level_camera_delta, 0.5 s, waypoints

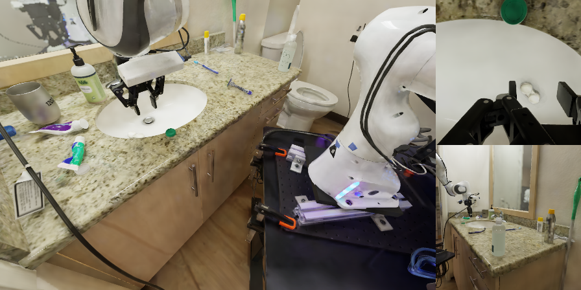R -204 304 444, -8 99 11, -73 2 -68, 50. Camera 369, 3 71 70, 100 -4 0

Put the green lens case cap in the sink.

R577480453499525501499
